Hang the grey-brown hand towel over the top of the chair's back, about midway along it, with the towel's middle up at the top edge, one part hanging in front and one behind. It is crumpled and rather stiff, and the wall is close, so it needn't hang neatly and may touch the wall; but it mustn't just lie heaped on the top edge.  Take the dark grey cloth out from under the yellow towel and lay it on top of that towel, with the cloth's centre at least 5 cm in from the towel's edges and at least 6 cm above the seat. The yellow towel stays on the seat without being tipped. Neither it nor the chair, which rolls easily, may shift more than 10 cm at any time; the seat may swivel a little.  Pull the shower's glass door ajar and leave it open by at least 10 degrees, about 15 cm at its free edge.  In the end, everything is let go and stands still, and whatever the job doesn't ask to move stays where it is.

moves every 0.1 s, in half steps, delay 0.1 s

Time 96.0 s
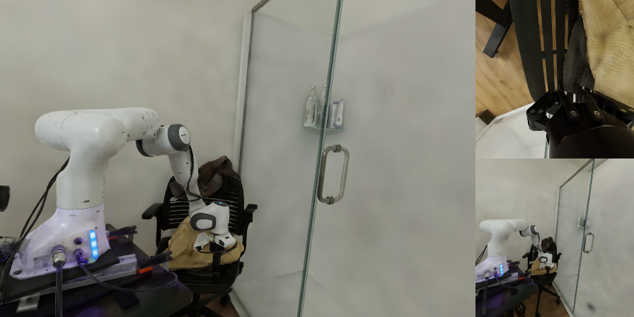C507 R486673519499600500499500600031e429515486

hold
hold
hold
hold
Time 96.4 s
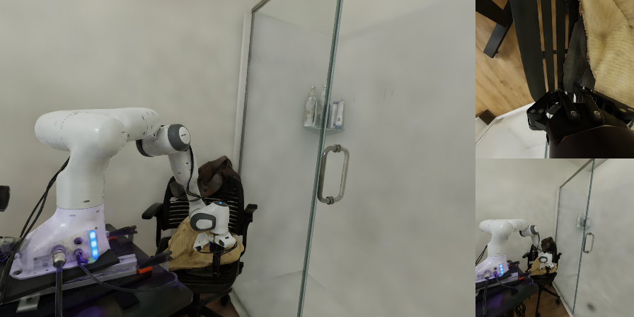C507 R486673518499600500499500600029e429515486

R498500504
R498500504
R498500504
R498500506
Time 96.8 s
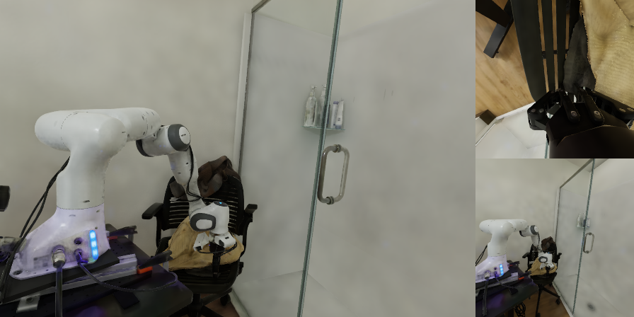C507 R486673518499600500499500600027e429515486

R498500506
R498498500
R500496494
R501494482
R504490470
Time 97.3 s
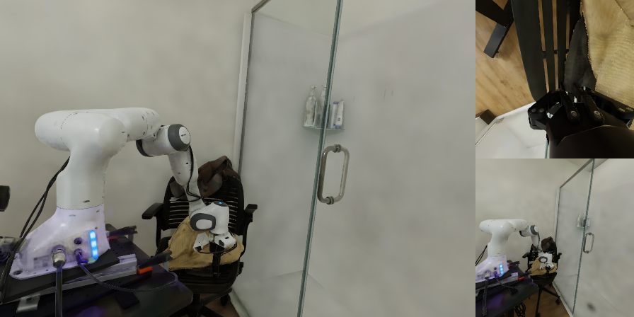C507 R486673518500600500499500600025e429515486

R507486454
R511480437
R516478415498500502477
R521476397496500502477
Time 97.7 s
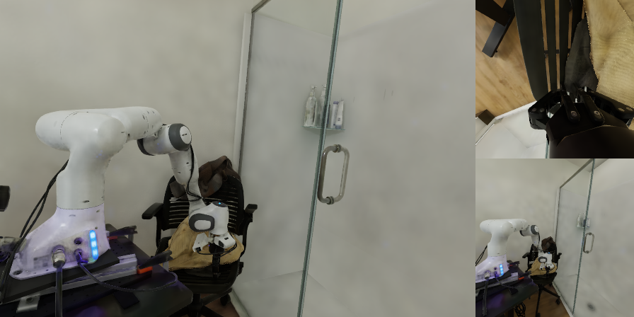C507 R486672516500600502499498600022e431513485

R526478384496500502479
R527478382496500502480
R525480381498500502482
R525480379496500502483
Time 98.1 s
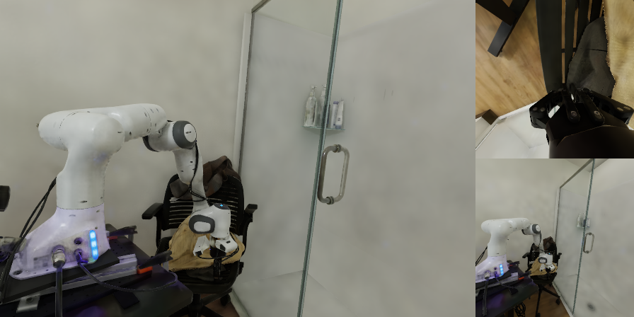C507 R489671505500600502499498600017e437510483

R520482383498498502484
R516484389498498502484
R510458411
R505430430
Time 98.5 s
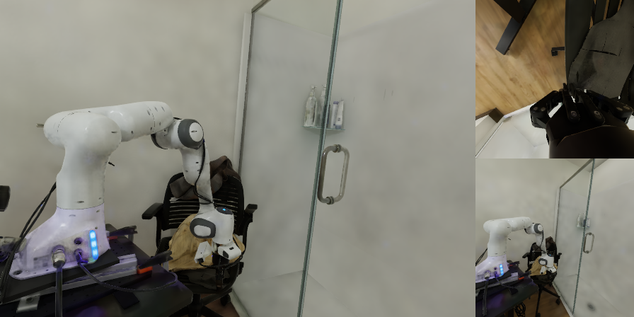C507 R493671490500600501500499600014e445506478

R495390458
R486360477
R468342496
R454336503
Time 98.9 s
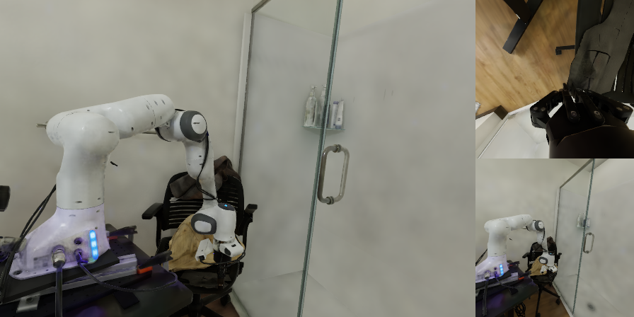C507 R494662485500600500500500600014e447498475

R441336508
R433340511
R429344511
R429346511498502506490
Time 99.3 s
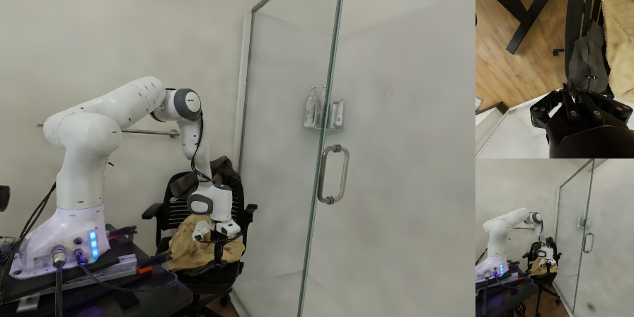C507 R489643489501600502498498600014e440480475

R431348511498502506490
R433350513498504506490
R430354521498504506490
R424362531500504506490
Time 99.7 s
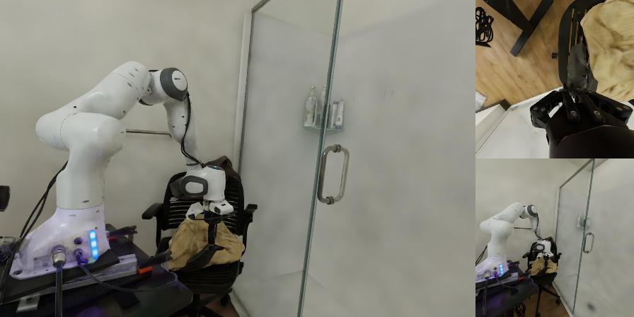C507 R481625495502600501497500600014e426465474

R415374540500504506490
R410384548500504506490
R410394552499504508490
R410400554499504508490
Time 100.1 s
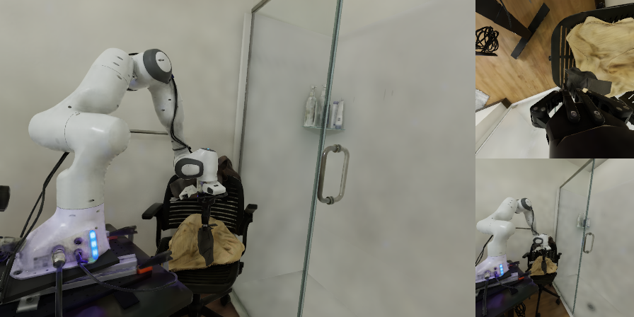C507 R472609505502600501497499600013e413453469

R414402554497504508490
R416404554498504506490
R424412551498506506490
R430422549498506506490
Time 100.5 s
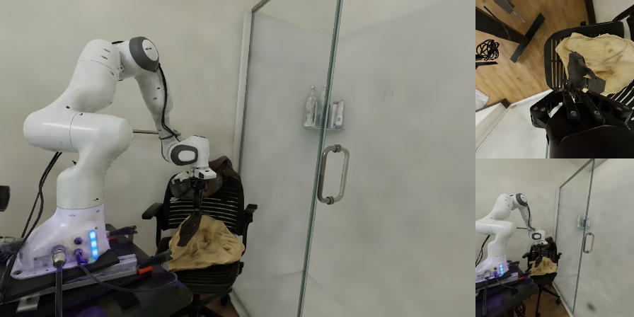C507 R460597517502600501496499600013e403446464

R443434538498504506490
R453444545498504506490
R458450553498504506490
R464456554498504506490
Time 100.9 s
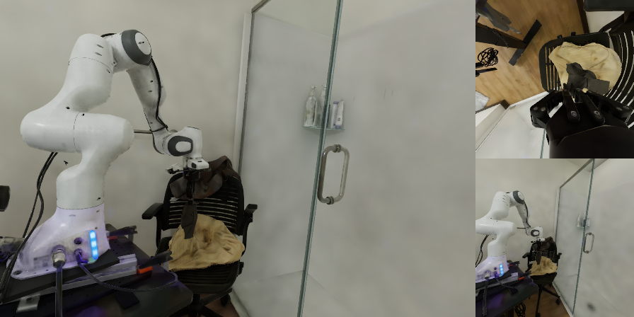C507 R451589526502600502497498600013e398443460

R467464564496504506490
R471472570496504504490
R477480569494504502490
R479492575494504502490
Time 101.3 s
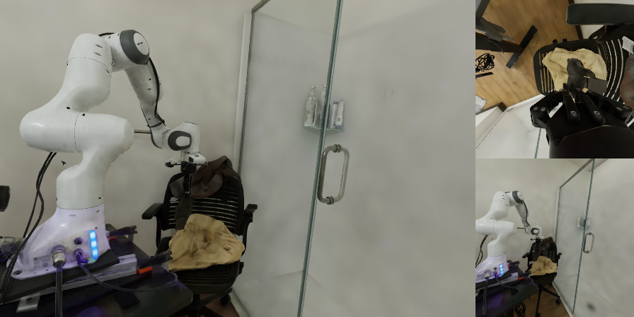C507 R445585537500600503497497600013e396443461

R481498575492502499490
R485502571492502499490
R494502552492502499490
R497502542492504499490
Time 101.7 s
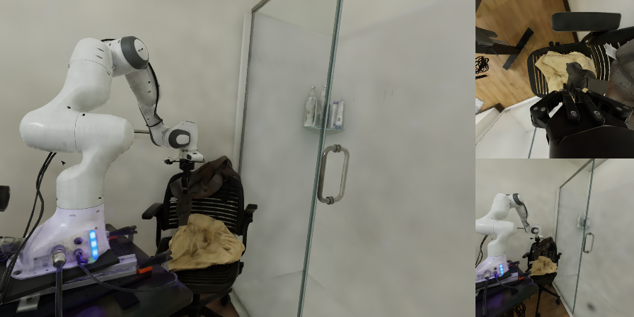C507 R440584548500600503497497600013e394447465

R499500536494504502490
R500498532494504502490
R500496530494504502490
R500496524494504502490
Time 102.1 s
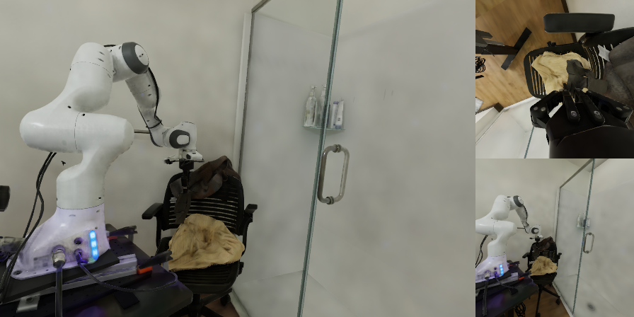C507 R439585555500600503497497600013e392450468

R503496518494504502490
R503496516494504502490
R503494516494504502490
R503494518
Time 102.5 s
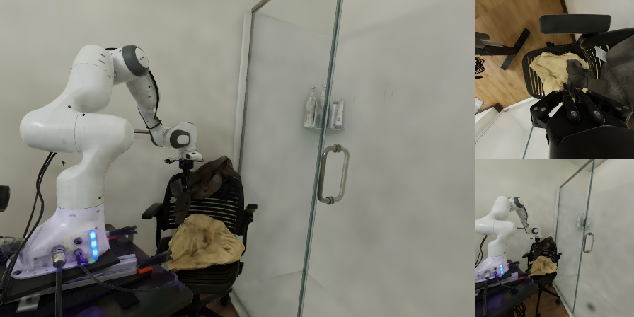C507 R438585558500600502497498600013e392452470

R503492518
R503492514
R503492514
R503492512
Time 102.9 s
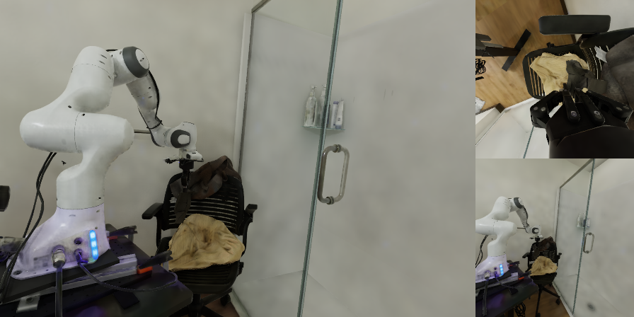C507 R438585558500600501498499600013e392453471

R503492512
R503492512
R503492510
R503492510
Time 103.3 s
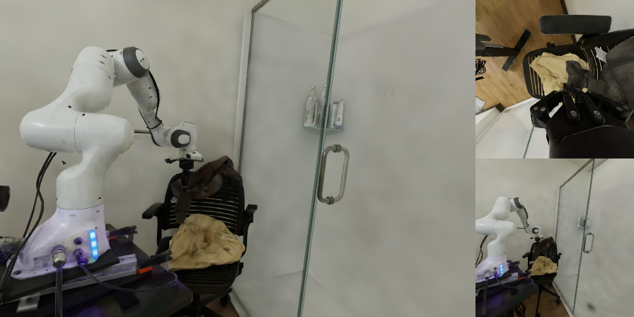C507 R438585559500600500498500600013e392453471

R503494508
R504496506
R502498504
hold
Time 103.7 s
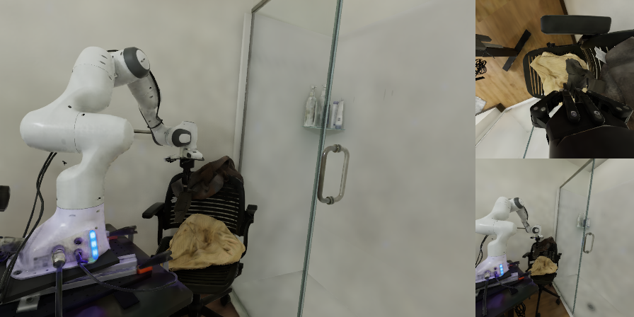C507 R438584560500600500499500600013e392453471

hold
hold
hold
hold
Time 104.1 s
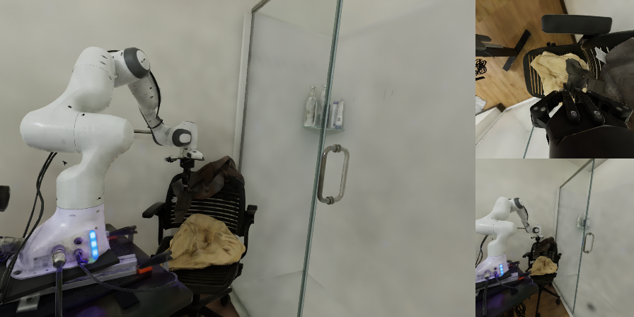C507 R438584560500600500499500600013e393454472

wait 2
R512524501
R524546504
R544566507
R559578512
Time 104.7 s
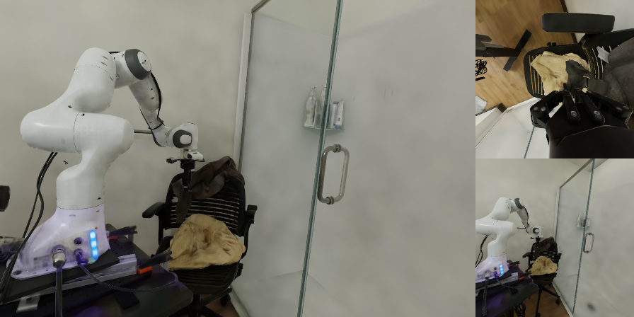C507 R439587559499600499500501600013e394455473

R551564516504496500490
R559560518506496500490
R567554521508496499490
R557540518508496499490
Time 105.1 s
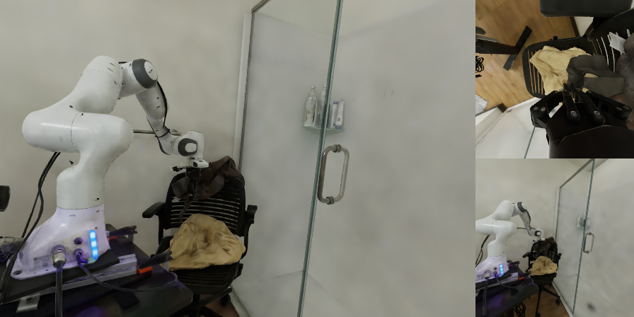C507 R447596559499600497500503600013e398462478

R565542515508496501490
R571546511506496500490
R562538508506496500490
R568546507506496500491
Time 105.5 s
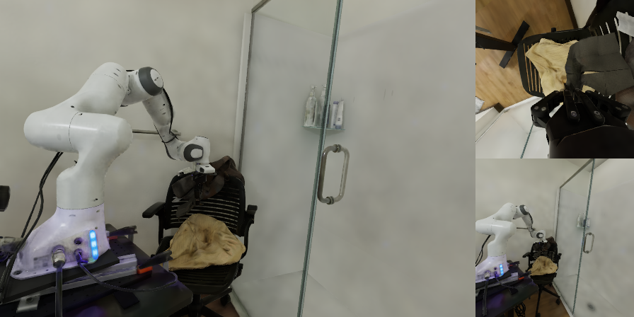C507 R455602561499600498500502600009e403468482

R570552505504496498491
R558544504504498498491
R564550503
R570556503
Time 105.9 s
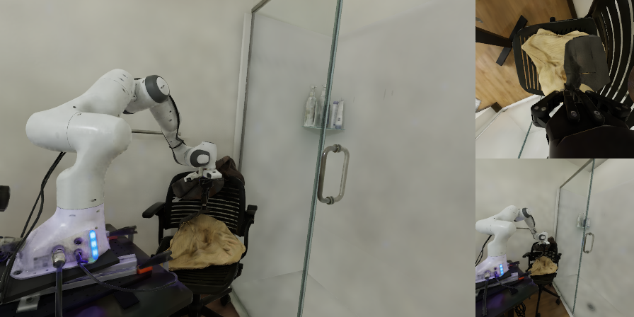C507 R464609561499600498500502600009e408474484

R560546502
R566554503
R568560503504496500491
R556550502504496500491
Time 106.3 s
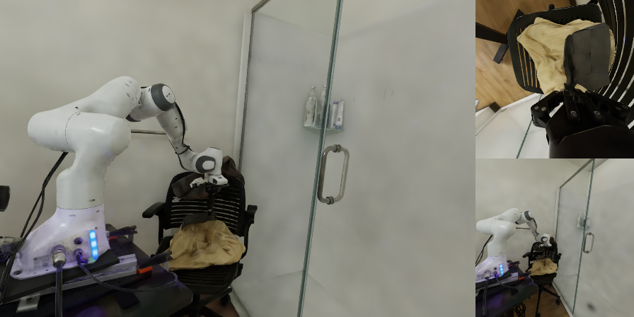C507 R472616562499600499501501600009e413481486

R556554502504496500491
R552554502504494500491
R548552503502494500491
R536540503
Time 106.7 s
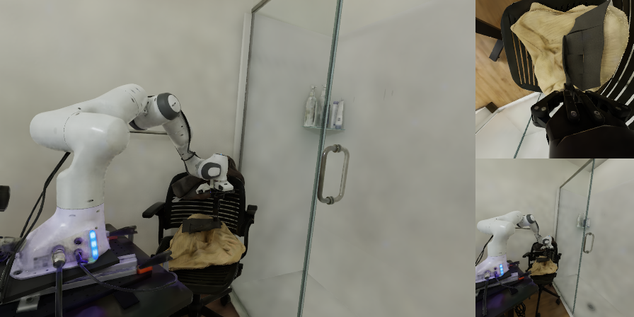C507 R480623562499600499501501600009e419489487

R530536502
R524530500
R522526500
R520524495
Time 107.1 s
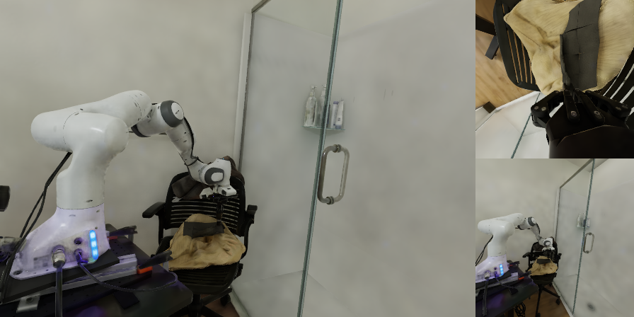C507 R484629563500600500501500600009e422495488

R518522495
R517520493
R517518493
R517516493
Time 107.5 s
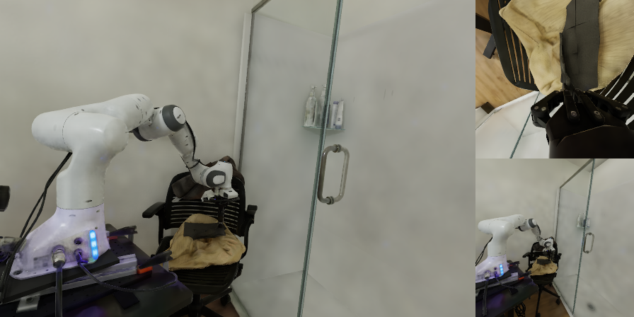C507 R486632563500600500501500600009e424499488

R515514491
R511510491
R507506490
R505504490
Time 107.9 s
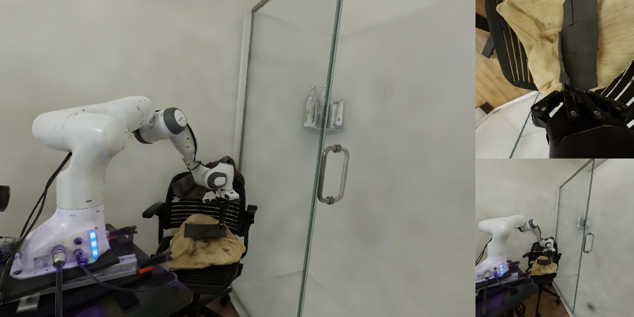C507 R487633563500600500501500600009e425501488

R503502490
R503502490
R503500492
R502500494
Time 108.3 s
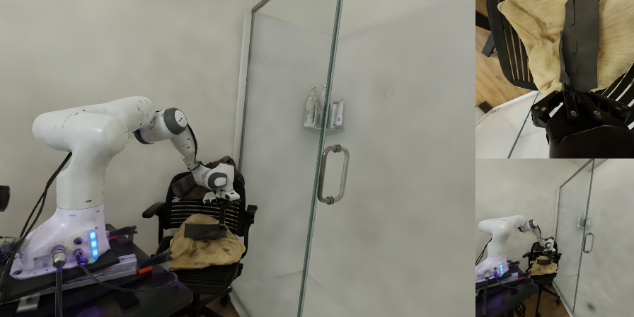C507 R488634563499600500499500600009e425501488

R502500496
hold
hold
hold
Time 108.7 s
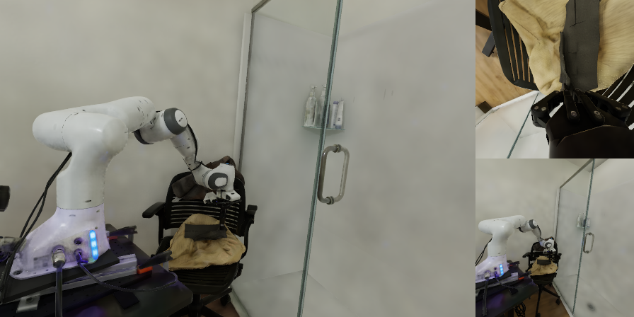C507 R488634562498600500498500600009e425501487

hold
hold
hold
hold
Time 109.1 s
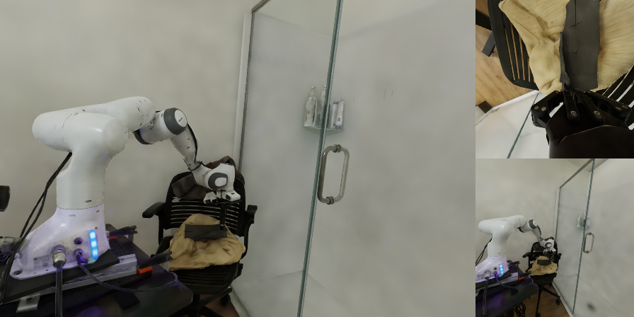C507 R488634562499600500498500600009e425501488

hold
hold
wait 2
R498500498500502500540
R498500498500502500540
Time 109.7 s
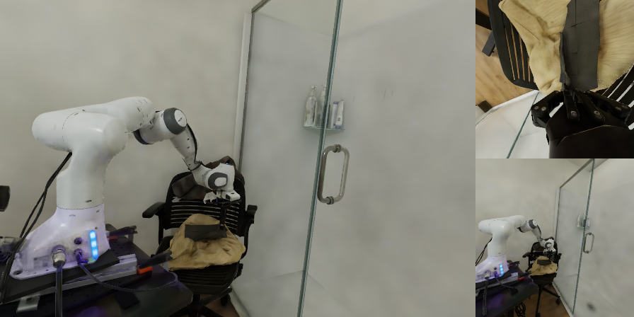C507 R488634562499600500498500600010e425501488

R498500498500502500540
R498500498500502500540
R498500498500500500534
R500500498500500500525
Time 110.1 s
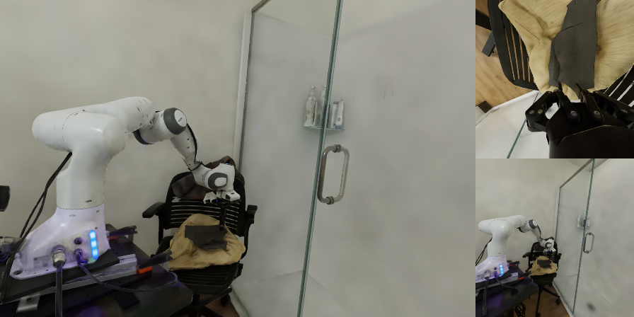C507 R488634562499600500498500600041e425501488

R500500498500500498516
R500498500500500498507
hold
hold
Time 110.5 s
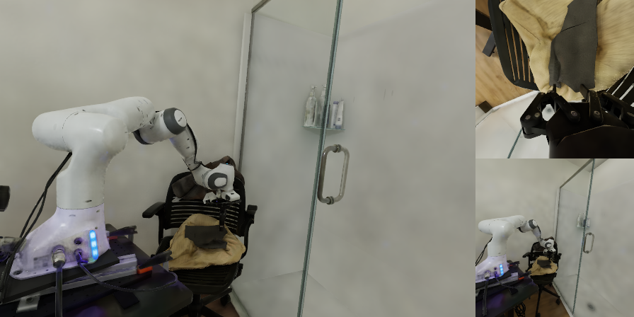C507 R488634562499600500498500600062e425501488

R502498500
R504498500
R504498500
hold
hold
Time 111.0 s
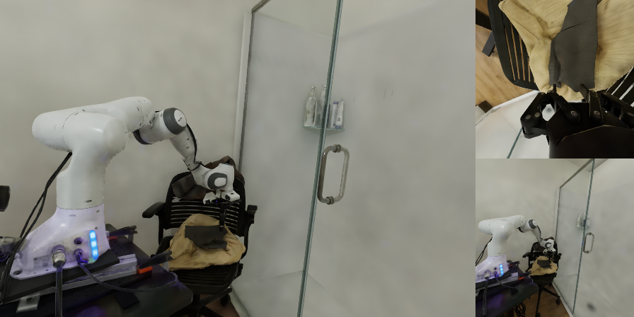C507 R488634562499600500498500600061e425501488

hold
hold
R500474496
R500450494
R503418490
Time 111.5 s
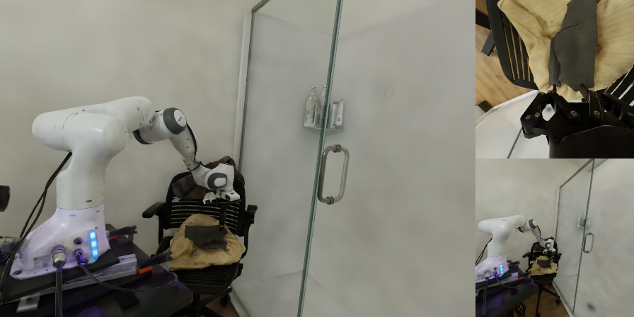C507 R488633562500600500498500600061e424500488

R501392486
R500376478
R496370470498496502500
R495370462496490502500
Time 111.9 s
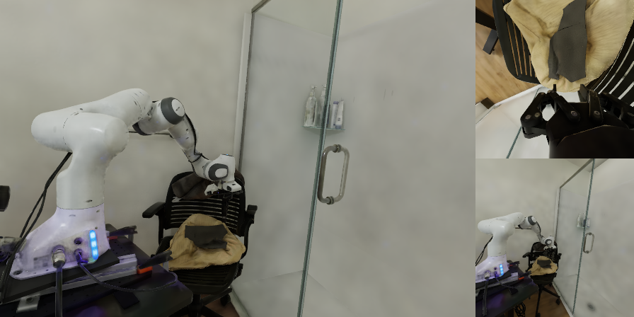C507 R491620563502600502499498600061e423490487

R493372455496486500500
R493374451496482498500
R496376450496478496500
R498376450496478494500
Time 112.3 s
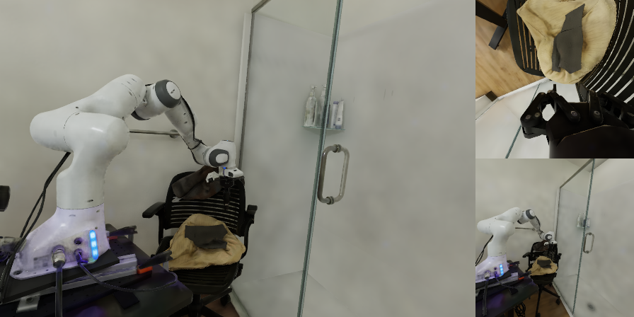C507 R493601559506600502496499600061e419476483

R500376450498476494500
R497410462498480496500
R494446473498486500500
R493476483498490500500
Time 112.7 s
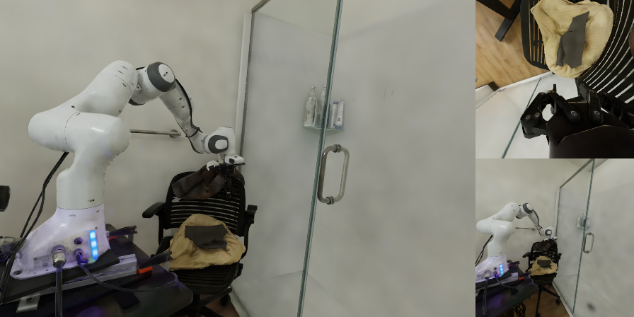C507 R494585554510600502489499599061e416464477

R495494492498492500500
R500500496498492500500
R502498500500492500500
R506494502500494500500
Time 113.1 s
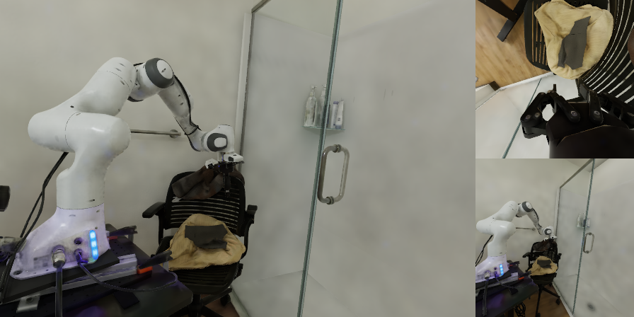C507 R492584552509600501487500599061e415461476

R506494502
R506494502
R504496504
R502498504
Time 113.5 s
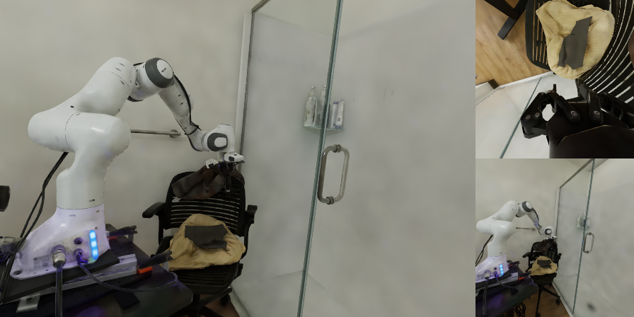C507 R493584552509600501485500599061e415461476

hold
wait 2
R511484483500494496500
R521468461502488494500
R533442432503482488500
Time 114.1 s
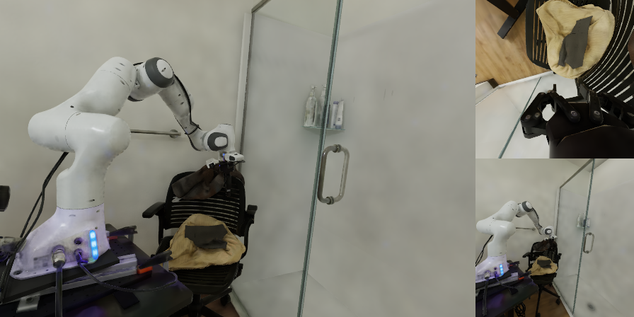C507 R494583552510599501483500599061e415460475

R539424407505478486500
R540412387507476486500
R537406378507474486500
R537408376509472487500
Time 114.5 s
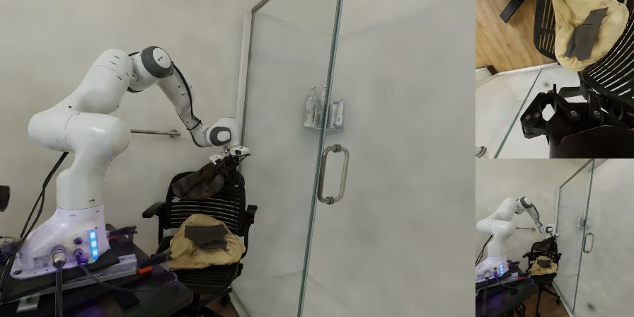C507 R504573541518598504473501596061e416452468

R539410378509470489500
R543414383511470489500
R550416387511470489500
R558416390511470489500
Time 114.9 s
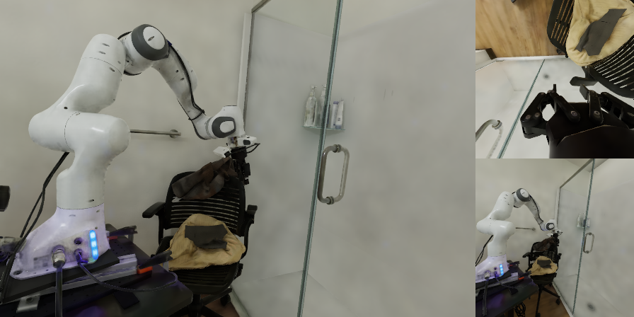C507 R514559524525596510459501591061e417441454

R562418394513470489500
R564418396513470489500
R565418398513472489500
R565420404513472491500
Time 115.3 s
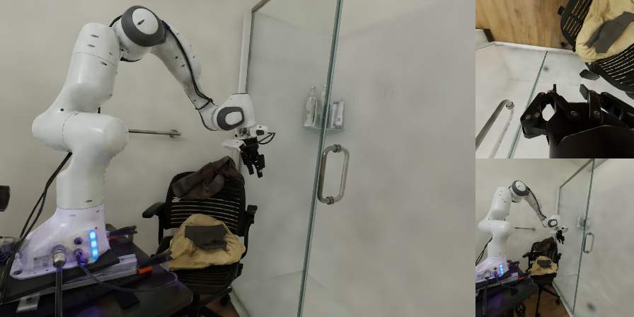C507 R526547508528594518446500584061e419434440

R567420409515472491500
R566422413515470491500
R566424413513470491500
R570422415513470491500
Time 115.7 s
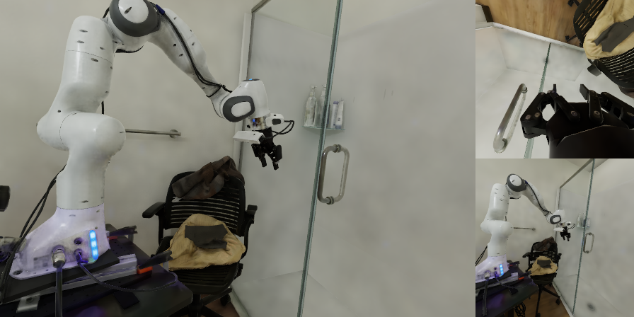C507 R538535492531591527435500576061e421431429

R576420419513472491500
R575430433515478489500
R572442447515484489500
R569454457515488489500
